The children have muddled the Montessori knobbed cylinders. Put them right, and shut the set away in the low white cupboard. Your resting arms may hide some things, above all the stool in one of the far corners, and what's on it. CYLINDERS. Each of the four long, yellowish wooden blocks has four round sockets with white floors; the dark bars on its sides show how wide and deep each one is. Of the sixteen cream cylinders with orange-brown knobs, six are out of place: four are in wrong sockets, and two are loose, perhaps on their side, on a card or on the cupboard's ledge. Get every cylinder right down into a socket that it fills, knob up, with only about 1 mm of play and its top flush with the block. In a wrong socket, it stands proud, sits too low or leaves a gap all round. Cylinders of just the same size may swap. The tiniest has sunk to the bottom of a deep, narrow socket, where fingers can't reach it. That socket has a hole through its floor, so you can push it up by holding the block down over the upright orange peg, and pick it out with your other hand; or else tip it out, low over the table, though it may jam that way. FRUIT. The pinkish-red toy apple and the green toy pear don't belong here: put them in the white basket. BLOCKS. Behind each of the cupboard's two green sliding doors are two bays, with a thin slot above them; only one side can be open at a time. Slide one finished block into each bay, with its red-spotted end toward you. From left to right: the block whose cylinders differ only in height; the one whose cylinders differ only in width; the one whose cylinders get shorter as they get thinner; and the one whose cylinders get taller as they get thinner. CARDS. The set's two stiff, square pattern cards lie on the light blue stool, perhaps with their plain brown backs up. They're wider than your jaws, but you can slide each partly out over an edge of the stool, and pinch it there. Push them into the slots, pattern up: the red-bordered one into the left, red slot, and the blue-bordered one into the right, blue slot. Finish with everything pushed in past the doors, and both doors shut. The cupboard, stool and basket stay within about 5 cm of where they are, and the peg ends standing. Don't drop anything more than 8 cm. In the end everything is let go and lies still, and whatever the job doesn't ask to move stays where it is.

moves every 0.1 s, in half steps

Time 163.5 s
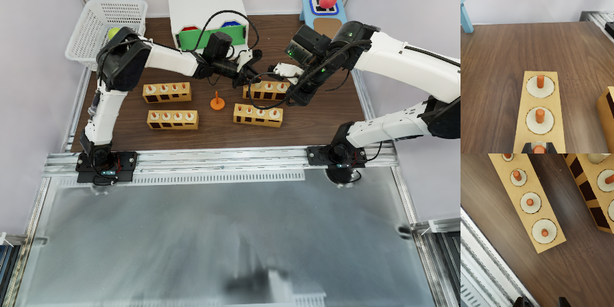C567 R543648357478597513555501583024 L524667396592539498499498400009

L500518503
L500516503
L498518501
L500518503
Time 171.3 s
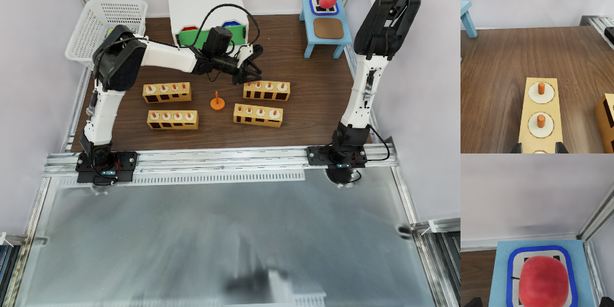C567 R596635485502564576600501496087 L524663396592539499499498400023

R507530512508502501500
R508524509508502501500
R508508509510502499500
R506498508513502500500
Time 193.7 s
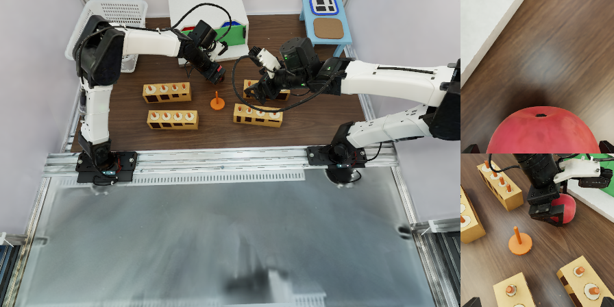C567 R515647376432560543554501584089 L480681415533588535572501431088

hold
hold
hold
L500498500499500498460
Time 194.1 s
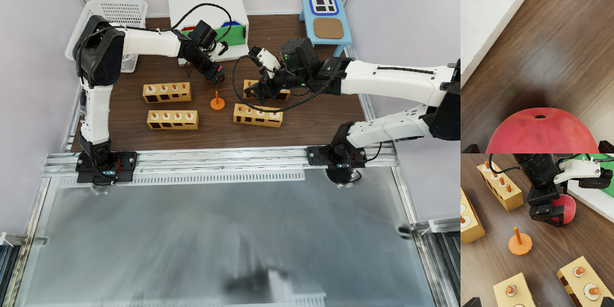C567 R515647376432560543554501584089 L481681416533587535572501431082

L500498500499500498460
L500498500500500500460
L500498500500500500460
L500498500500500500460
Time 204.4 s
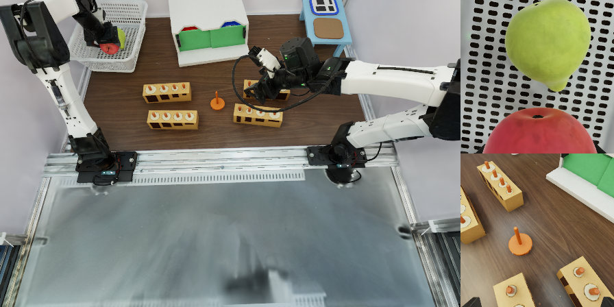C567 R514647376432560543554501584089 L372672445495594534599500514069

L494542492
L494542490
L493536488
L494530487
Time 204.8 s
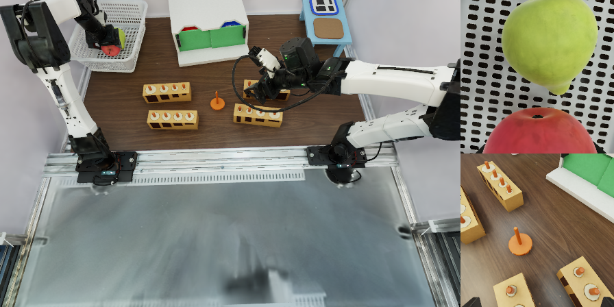C567 R514647376432560543554501584089 L372674445495594534599500514069

L494524490
L494524487
L494524487
L494524487
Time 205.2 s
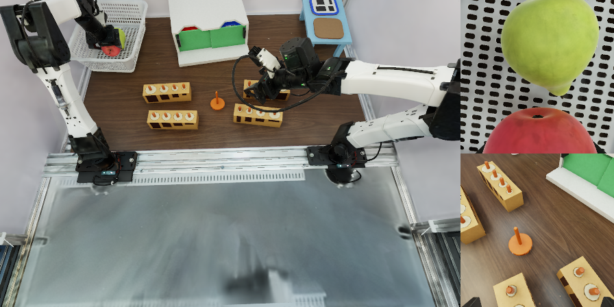C567 R514647376432560543554501584089 L372675445495594534599500514069

L495522488
L494514492
L495508497
L494502500
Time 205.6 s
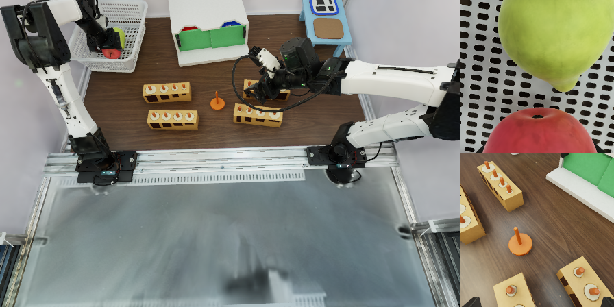C567 R514647376432560543554501584089 L372677444495595532599500514069

hold
hold
hold
L500500500500500500521
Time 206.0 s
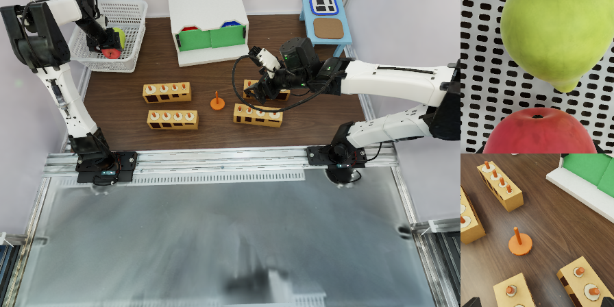C567 R514647376432560543554501584089 L372677444495595532599500515069

L500498500500500500521
L500498500500500500520
hold
hold
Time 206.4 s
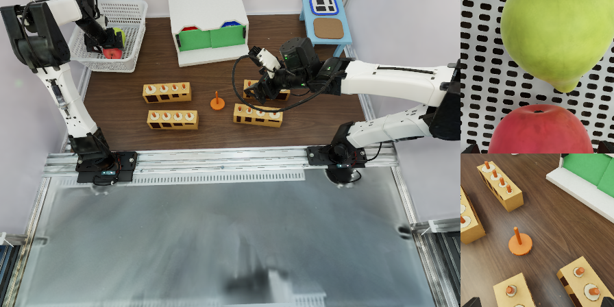C567 R514647376432560543554501584089 L372677444495594532599500515088

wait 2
L500466500
L502434499
L500390500
L501352504
L502332499
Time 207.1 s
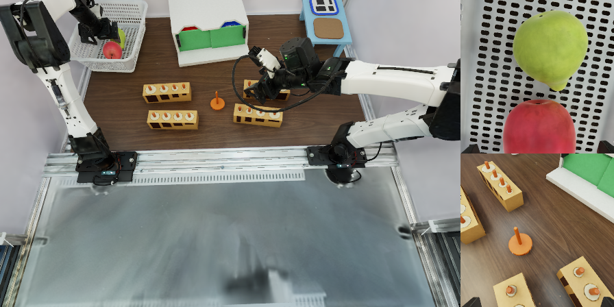C567 R514647376432560543554501584089 L372668445495594533599500515088

L503332487
L532378470498502504492
L562430459498502510492
L565484453493502511494
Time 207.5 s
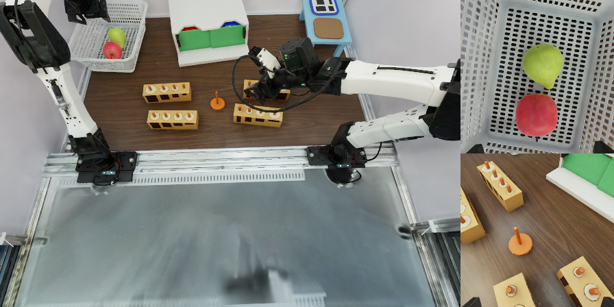C567 R514647376432560543554501584089 L374648446493593536599502515081

L582492460502504514487
L579480476517502517487
L578478481527500519491
L577474493537498519487
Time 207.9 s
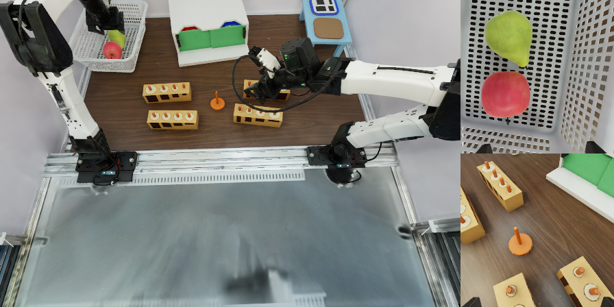C567 R514647376432560543554501584089 L388653439489593534599508511067

L583474503541498518487
L582476507543496517491
L580476508544496512487
L580476508546494511488
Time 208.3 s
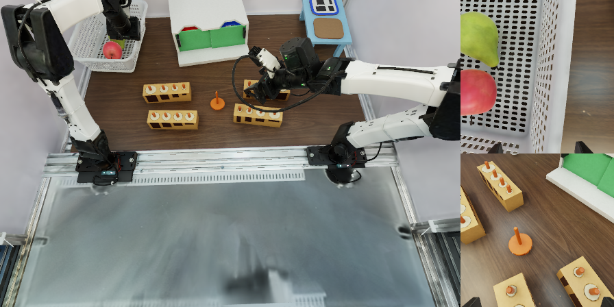C567 R514647376432560543554501584089 L402657436484588545599514509049

L579474507548494507492
L580470508549494506487
L580470508551494502487
L582470507550492500491
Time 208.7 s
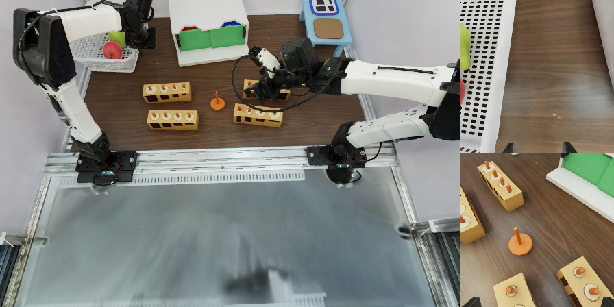C567 R514647376432560543554501584089 L416662434482580557598516509033

L582470507550492497500
L585468507550490494500
L583470506550490492500
L585474505549490490500
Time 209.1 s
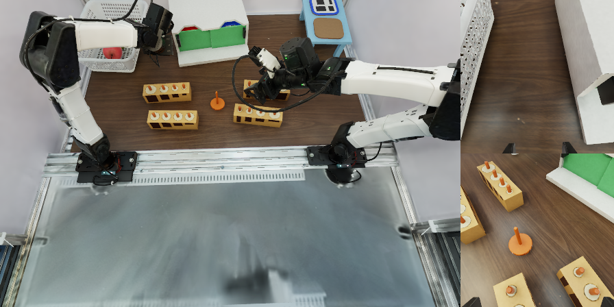C567 R514647376432560543554501584089 L430663432483570570599513511033

L582482504547488487500
L575490505542488488500
L552494506534488490500
L534500516528488492500
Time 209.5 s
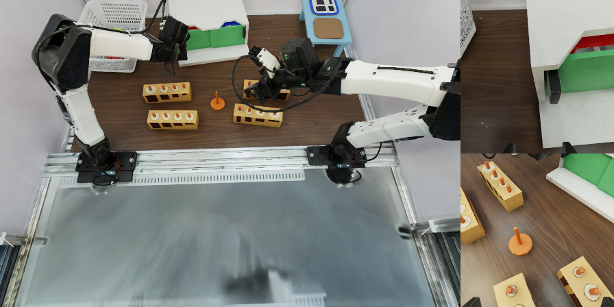C567 R514647376432560543554501584089 L442664431486559579599506513033

L523498525525490492500
L520500530522490495500
L515496524517494496500
L509490524514494498500
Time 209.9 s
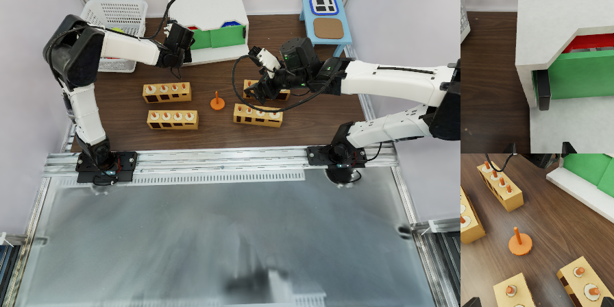C567 R514647376432560543554501584089 L444668434485556582599503516033

L505480525513496497500
L503480526512496498500
L503482529512496498500
L501482533510496499500
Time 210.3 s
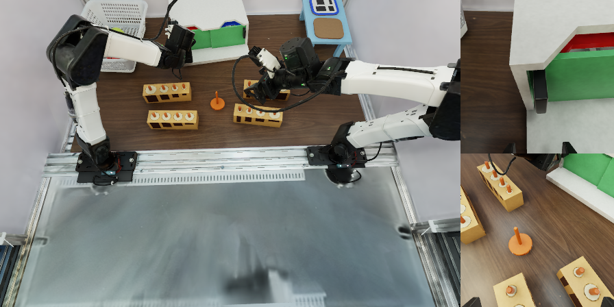C567 R514647376432560543554501584089 L444670435485555582599503516033

L501478536512496498500
L501474533512498498500
L506472526510498499500
L507472520510500499500
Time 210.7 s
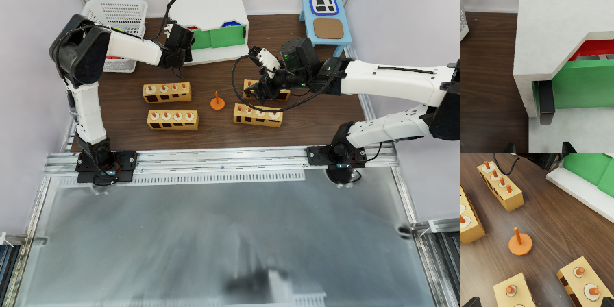C567 R514647376432560543554501584089 L443670438484554582598502518033

L510472518510500499500
L507474515508500501500
L507476515508500501500
L506478513508500501500
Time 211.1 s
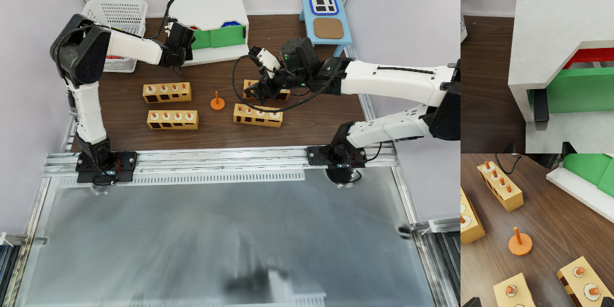C567 R514647376432560543554501584089 L444669439485553583599501517033

L503482510506500500500
L500490506
L498496501
hold
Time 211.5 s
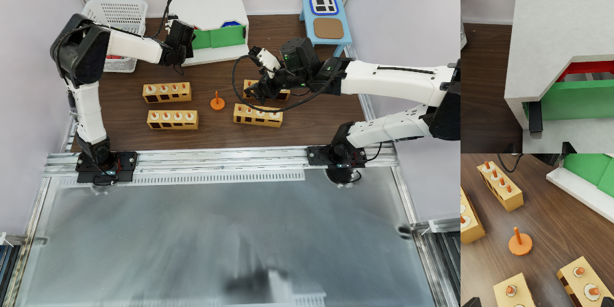C567 R514647376432560543554501584089 L445667440485551585599501517033

hold
hold
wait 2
L496506508
L495508519500498500500
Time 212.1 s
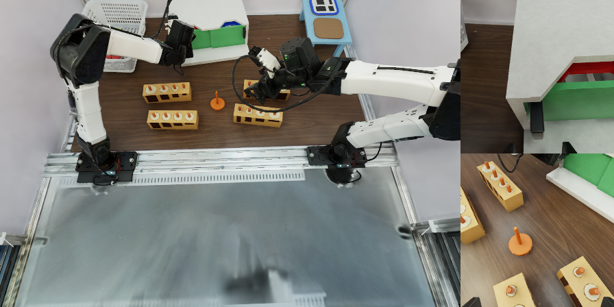C567 R514647376432560543554501584089 L445667440484551585598501517033

L495512528
L493510535
L495506525
L500500516
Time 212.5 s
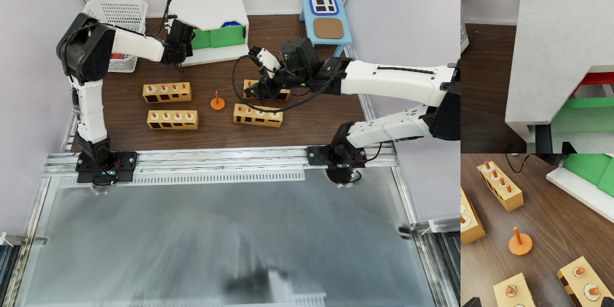C567 R514647376432560543554501584089 L443669444482551584598502519033

L505496506500502497474
L508496504500502497474
L507496502500502497483
hold
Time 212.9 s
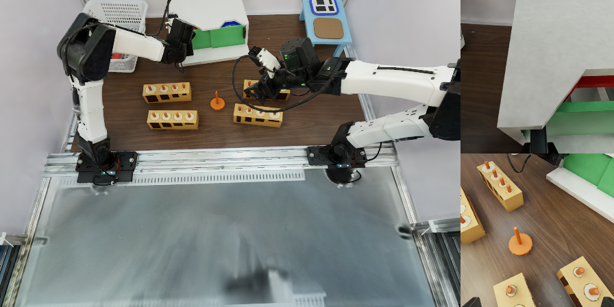C567 R514647376432560543554501584089 L444669445484551584598501519010

hold
hold
L526498507
L556496511
L584496516
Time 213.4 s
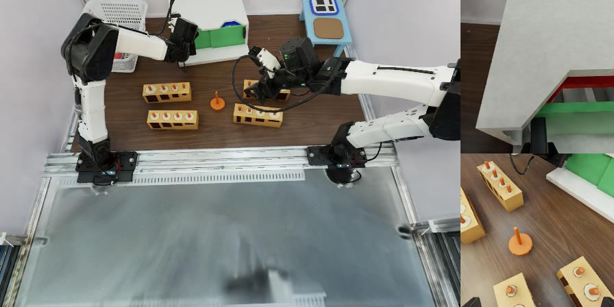C567 R514647376432560543554501584089 L449669446484551584598500519010

L592496519
L561496514
L560496512
L560498512
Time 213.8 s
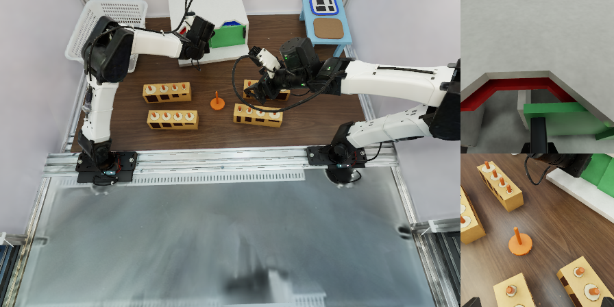C567 R514647376432560543554501584089 L461669448484551584598500518010

L552496512
L553498510
L545498507
L548496507
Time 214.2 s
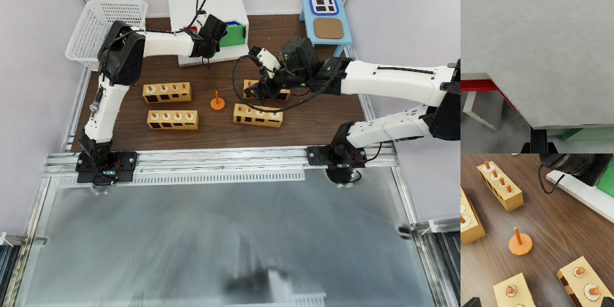C567 R514647376432560543554501584089 L470669450485551584598500518010

L535498505
L528498502
L524498501
L524498501
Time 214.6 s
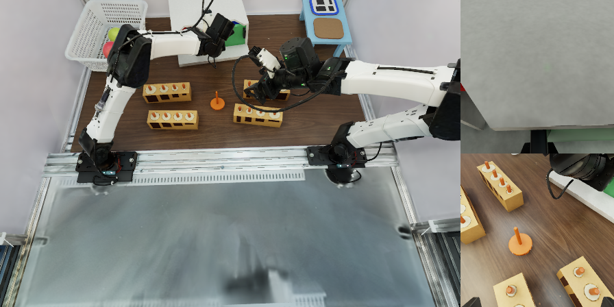C567 R514647376432560543554501584089 L474669450483552584598501520010

L527498501
L529496504
L534496506503504500504
L539496506504506499500
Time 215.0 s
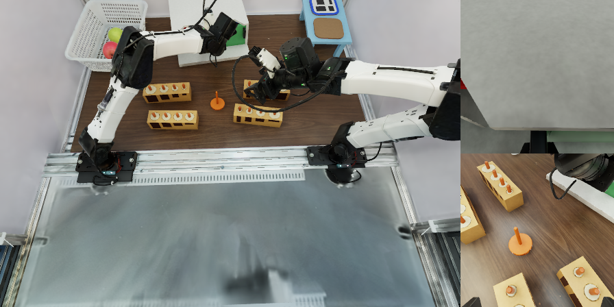C567 R514647376432560543554501584089 L474669450479553582597503523011

L542496507504508499500
L541496505506510498500
L541496505506510498500
L542496507507512496500
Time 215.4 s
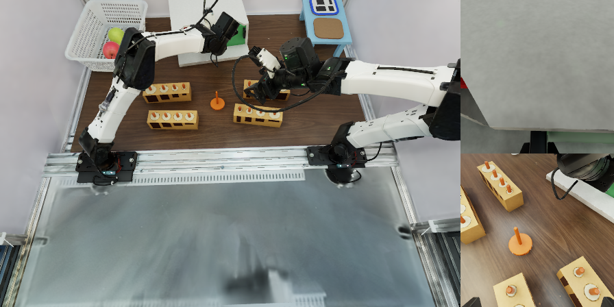C567 R514647376432560543554501584089 L474669450477553582597504525011

L542496507507512496500
L542496507507512496500
L542496507507512496500
L542496507507512496500
L542496507507512496500
R509508508499494493500 L524498504507512496514
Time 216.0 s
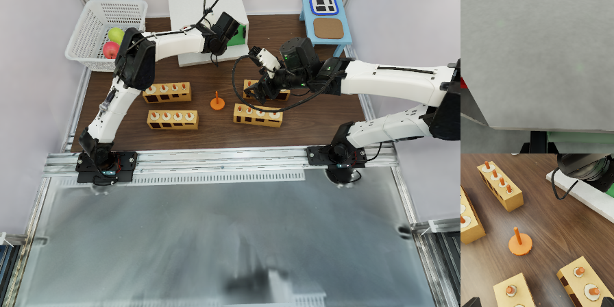C567 R514647376432560543554501584089 L474669450477553582597505525012

R520514515500490484500 L507500502507512496514
R533528524499480474496 L507500502506512495511
R544536531499472467500 L502500493502508496500
R548542535496464467493 L515462477505508491506
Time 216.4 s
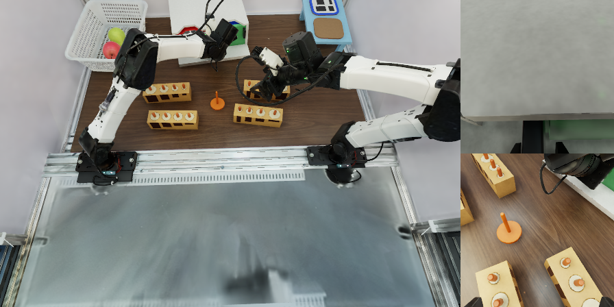C567 R519650380436565540551497586086 L474674450478552583597507521023

R551544533493456470500 L521444459505506488507
R554548530489450475492 L516430445502506490505
R554550527487446482495 L516414442504504489500
R540538513489452491500 L515422446502502490500
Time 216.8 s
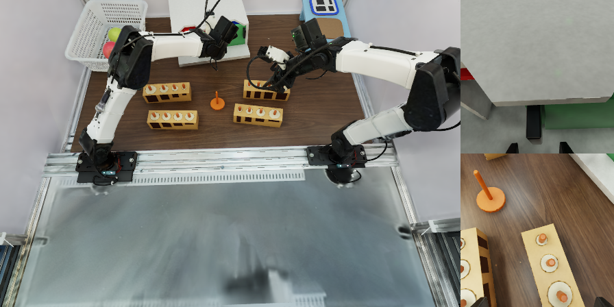C567 R530659390441576526536495593078 L476667446482551584598504519029

R532532507490454501500 L504436452500500494500
R524522501494458508500 L493454461
R521516506493464511500 L489466465
R521514509493470511500 L489468468
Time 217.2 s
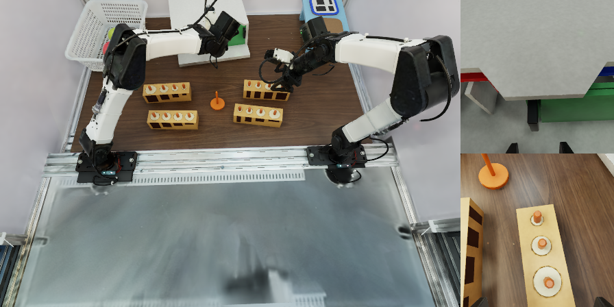C567 R536664393438577515522499598078 L477661443482551584598503519029

R511508504495472512500 L491466468
R508504501495476512500 L494470471
R506502498495482512500 L494474474
R506502498495484512500 L494480477
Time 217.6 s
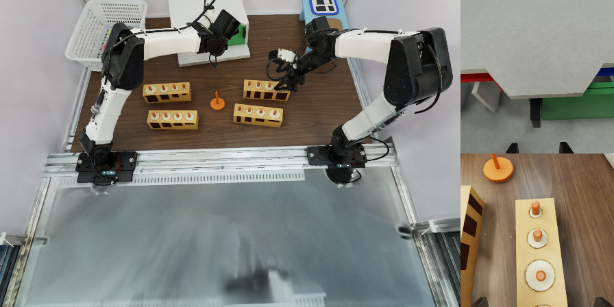C567 R538666395434575510514499599078 L477660442482551584598503519029

R504502499495486512500 L495482478
R506502500493488511500 L495480478
R506500500493488511500 L496480480
R503496497495490509500 L496480483
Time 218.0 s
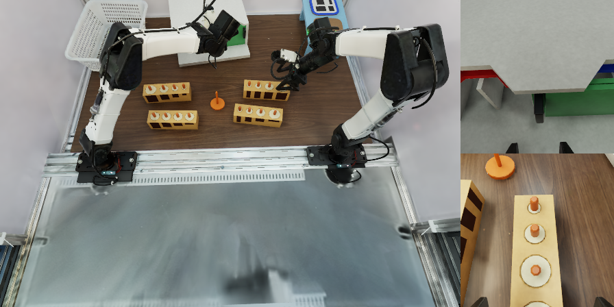C567 R540668396432573508510499599078 L476659440482551584598503519029

R499494493494492508500 L499484490
R497494490492494506500 L499494496
R497494490492496506500 L497506500
R495494491492496506500 L498510501
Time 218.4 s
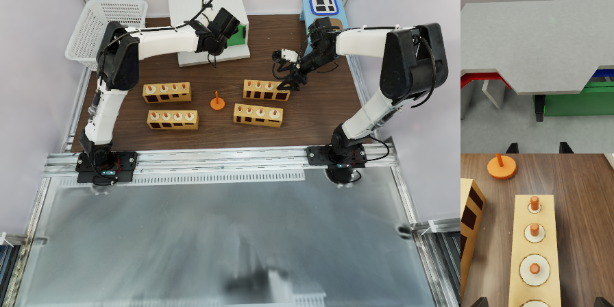C567 R540667396431572507509499600078 L476656439482551584598501519029

R496494493492498506500 L498510501
R496496493493498504500 L498508501
R499498496494500502500 L500508503
L500506503
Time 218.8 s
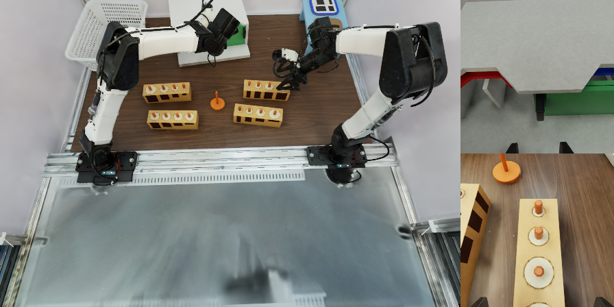C567 R539667395430571504508502600078 L476656439482551584598502519029

L501506502
L501506502
L501506502
L501504502
L501506502
L503504500
L503504500
L503504500
L501504502
L501504502
L501504502
L501504502
L501504502
L501504502
L503504500
L503504500
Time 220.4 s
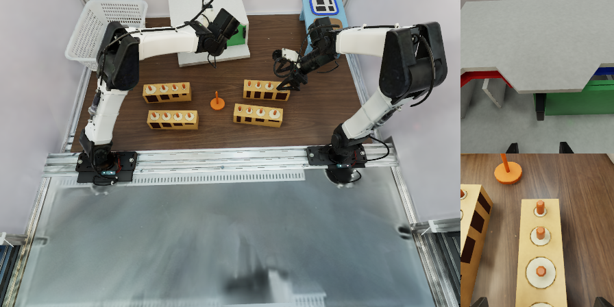C567 R539667395430571503508503600078 L476657439482551584598502519029

hold
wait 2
L501496502
L501496502
R503522500 L501496502
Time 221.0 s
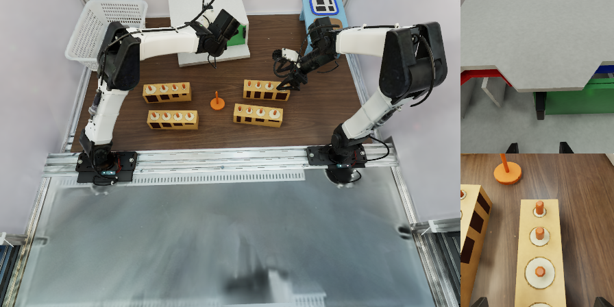C567 R539667395429571504508502600078 L476657439482551584598502519029

R506544500 L501496502
R506544498 L501496502
R506556492 L501496502
R505552491 L503496500
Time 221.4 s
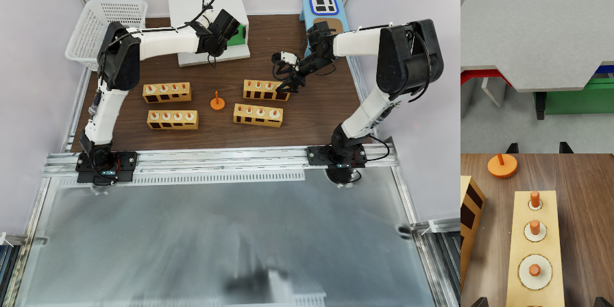C567 R540672396429571504508502600078 L476657439482551584598502519029

R505552491 L503496500
R505546491 L501496502
R505538491
R504532492
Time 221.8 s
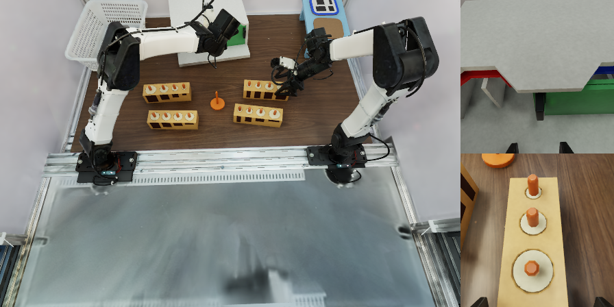C567 R540677397429571505508502600078 L476657439482551584598502519029

R504532489
R504534486
R506534485
R506534485
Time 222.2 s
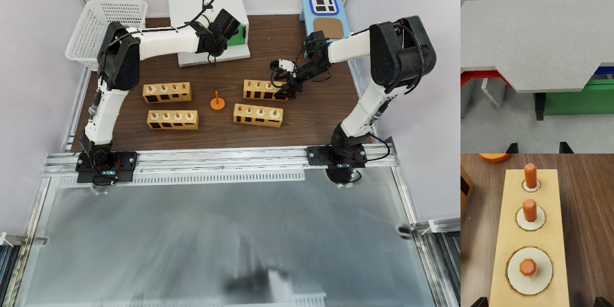C567 R539679397429570505508501600078 L476657439482551584598502519029

R506526485
R506520485
R506516485
R504514483
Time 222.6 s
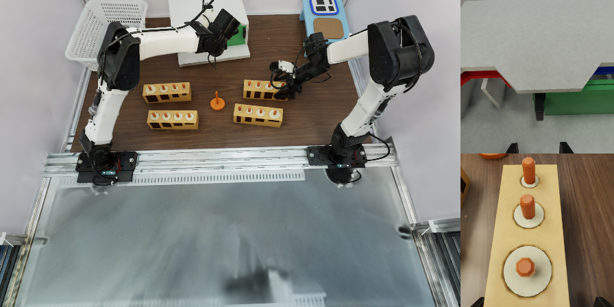C567 R539681397429570505508501600078 L476657439482551584598502519029

R506516482
R506514485
R505508491
R502502496
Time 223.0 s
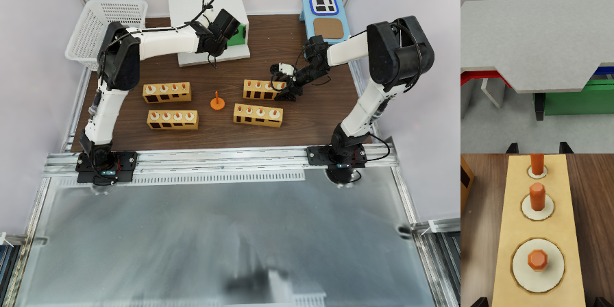C567 R540683395430571504508503600078 L476657439482551584598502519029

hold
hold
hold
R500500500500498500460
R500500500500498500460
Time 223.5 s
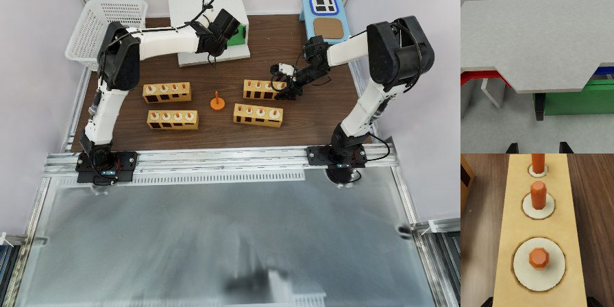C567 R540683395430571504508503600059 L476657439482551584598502519029

R500500500500500500460
R500500500500500500460
R500500500500500500460
R500500500500500500460
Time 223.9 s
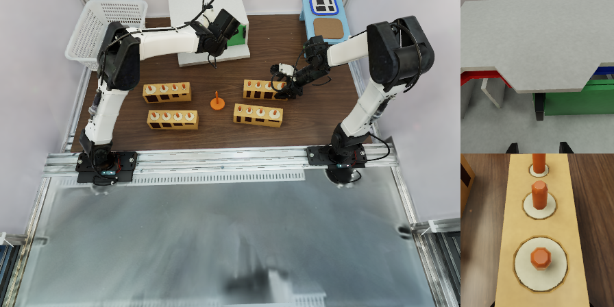C567 R540683395430571504508503600052 L476657439482551584598502519029

R500476500
R500450500
R500430500
R498412504
R493420511507500505490
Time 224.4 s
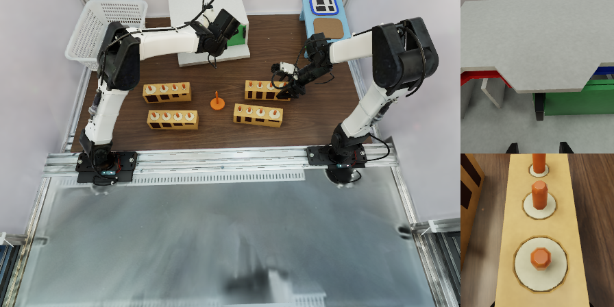C567 R542679393432574501509507599053 L476657439482551584598502519029

R489432517509498508490
R487448516511498509490
R487456516509498508490
R487456522511498509490
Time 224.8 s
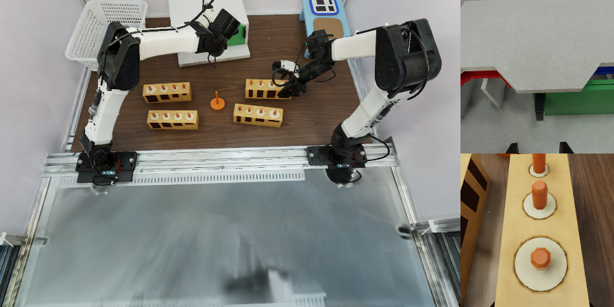C567 R542677392433574500509508599053 L476657439482551584598502519029

R485454523513498510490
R485456523513498510490
R489466515511498509490
R490480506505498509490
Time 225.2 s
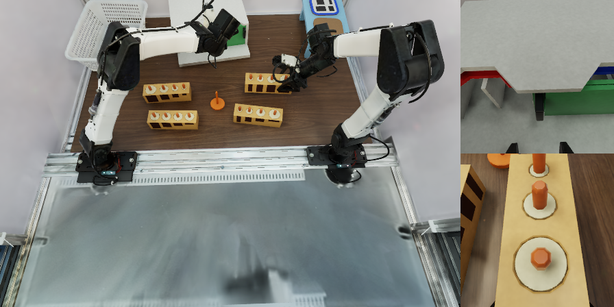C567 R541672395432573504508502600053 L476657439482551584598502519029

R493492501501498507490
R494498500
R496500498
hold
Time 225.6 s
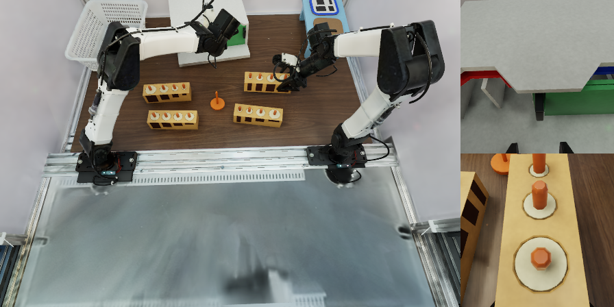C567 R540671395430571504508503600053 L476657439482551584598502519029

hold
R501504502
R500504500
R502506499
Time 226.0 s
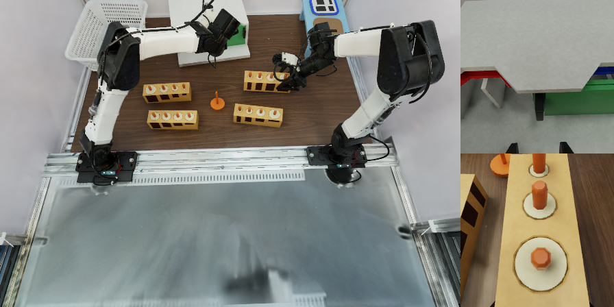C567 R540671395429571504508502600053 L476657439482551584598502519029

R500506497
R500506497
R502506496
R502506496
R502506496
R502506496
R502506496
R502506496
R500504497
R500502500
R500500500500500500490
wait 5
R497468503500508500490 L479496484496504501500
R494438502500516500490 L457492471493508501500
R494432502500516500490 L453492466491508502500
